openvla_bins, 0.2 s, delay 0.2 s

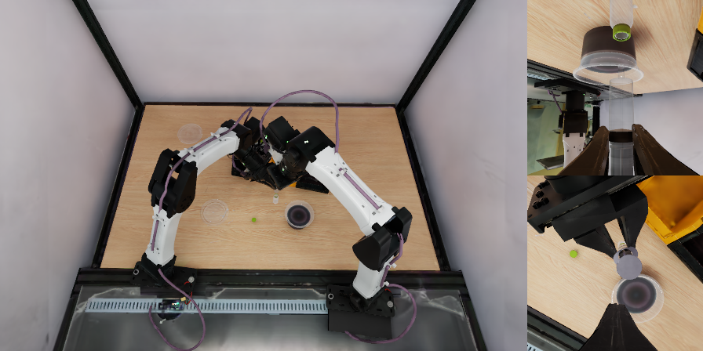R 53 10 837, -15 30 94, 84 -46 28, 0. L 36 28 943, 65 68 34, 55 -73 41, 15. Camera 968, 0 -49 -87

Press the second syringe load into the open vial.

126 124 131 128 128 128 0 128 129 129 128 128 128 0
